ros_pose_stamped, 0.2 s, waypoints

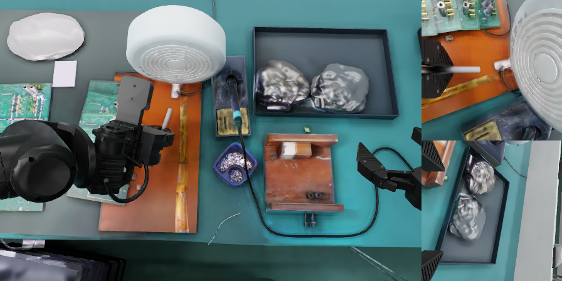R 476 -333 120, 77 23 -60, 28 -96 -1, 108. L 497 101 48, 41 -12 -90, -27 -96 1, 10. Camera 273 -3 753, 28 0 -96, 1 -100 1
right_pose: {position: {x: 0.4758, y: -0.3330, z: 0.1203}, orientation: {x: -0.885, y: -0.126, z: -0.443, w: 0.069}}
right_gripper: {position: 0.1078}
left_pose: {position: {x: 0.4973, y: 0.1013, z: 0.0483}, orientation: {x: 0.967, y: -0.134, z: 0.216, w: 0.033}}
left_gripper: {position: 0.0096}

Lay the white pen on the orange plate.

left_pose: {position: {x: 0.4964, y: 0.1008, z: 0.0434}, orientation: {x: 0.966, y: -0.137, z: 0.217, w: 0.034}}
left_gripper: {position: 0.0000}
